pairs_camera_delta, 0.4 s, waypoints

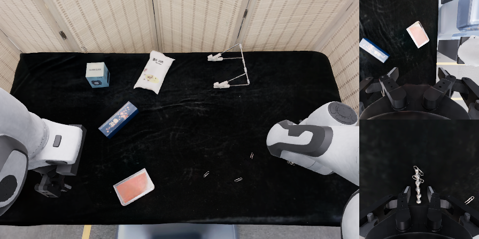R 398 117 843, 2 41 91, -95 30 -12, 38. L -263 116 548, 0 44 90, -3 90 -44, 85. Camera 844, -2 -40 -91

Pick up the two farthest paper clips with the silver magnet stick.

R: position x=+0 y=-16 z=-38 rotation rx=+0.0 ry=+0.0 rz=+0.0 grip=-1
